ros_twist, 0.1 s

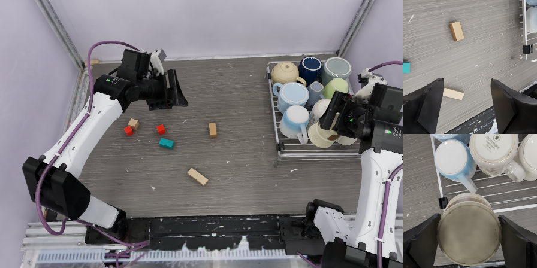R 233 -341 268, 74 -1 -67, -19 -96 -20, 66. L 326 100 255, 49 -51 -71, -18 -85 49, 57. Camera -178 0 942, 50 3 -87, -1 -100 -5

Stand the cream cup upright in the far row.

right_twist: {linear: {x: -0.035, y: 0.097, z: 0.061}, angular: {x: 0.39, y: -0.16, z: -0.09}}
right_gripper: {position: 0.025}
left_twist: {linear: {x: 0.034, y: -0.007, z: 0.002}, angular: {x: -0.25, y: 0.14, z: 0.01}}
left_gripper: {position: 0.056}
